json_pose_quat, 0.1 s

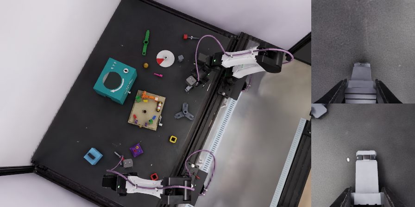R 182 -183 17, 23 57 -79, 93 -37 1, 25. L 265 414 42, 0 0 -100, -83 -56 0, 25. Camera 192 275 1369, 9 -20 -98, -90 -43 0
{"right": {"position": [0.182, -0.183, 0.017], "rotation": [0.178, -0.782, -0.533, -0.271], "gripper": 0.025}, "left": {"position": [0.265, 0.414, 0.042], "rotation": [0.001, 0.882, -0.471, -0.001], "gripper": 0.025}}

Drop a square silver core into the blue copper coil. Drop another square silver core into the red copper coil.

{"right": {"position": [0.182, -0.183, 0.026], "rotation": [0.178, -0.782, -0.533, -0.270], "gripper": 0.000}, "left": {"position": [0.264, 0.413, 0.052], "gripper": 0.000}}
